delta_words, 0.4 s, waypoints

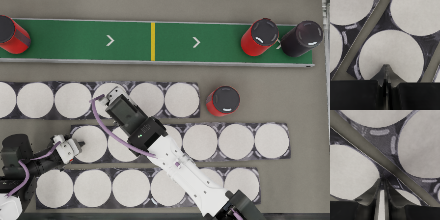R -47 857 31, -22 95 22, 73 1 68, 7. L -219 857 -18, 72 55 42, 51 0 -86, 0. Camera 878, 3 99 10, 100 -3 0

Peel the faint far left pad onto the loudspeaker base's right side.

R left 2 up 7 away 3 tipaway 1 cw 1 tipleft 1 close 1 L left 4 down 8 near 2 tipnear 1 ccw 1 tipleft 1
